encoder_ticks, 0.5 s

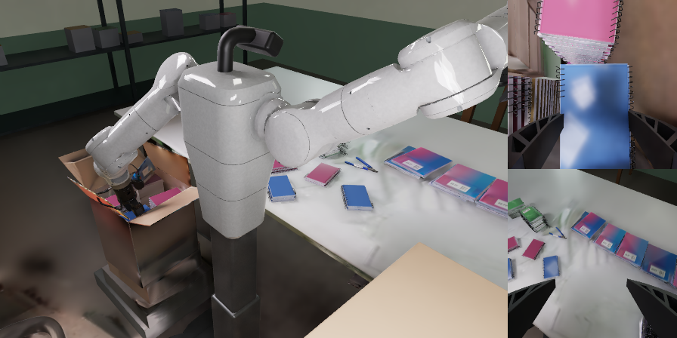R joints 88 -37 -85 -86 88 47 50, 459 -369 449, 50 31 -81, 52 -85 0, 89. L joints -42 70 41 -66 9 13 -55, -68 556 -162, 19 -3 -98, 4 -100 4, 81. Camera -534 -645 779, 58 63 -52, 74 -68 0
3047,1628,1082,1064,3045,2584,2612,89,1569,2844,2518,1293,2154,2194,1425,81

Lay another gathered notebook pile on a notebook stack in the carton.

3047,1628,1082,1064,3045,2584,2612,90,1563,2839,2519,1301,2154,2194,1425,90
